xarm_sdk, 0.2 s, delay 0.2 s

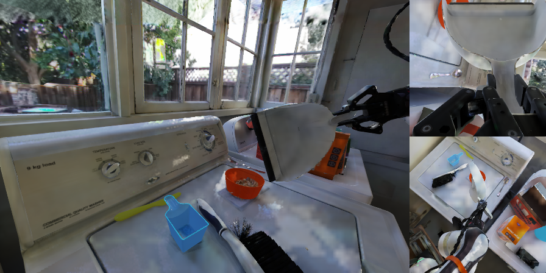R 495 97 290, 70 59 -40, 30 26 92, 28. Camera 339 680 339, 78 -57 -27, -58 -81 7
arm.set_servo_cartesian([495.3, 96.6, 290.3, 113.7, 0.4, 130.2])
arm.set_gripper_position(265)

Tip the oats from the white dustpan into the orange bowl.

arm.set_servo_cartesian([462.3, 65.2, 256.1, 124.8, -18.1, 124.0])
arm.set_gripper_position(3)
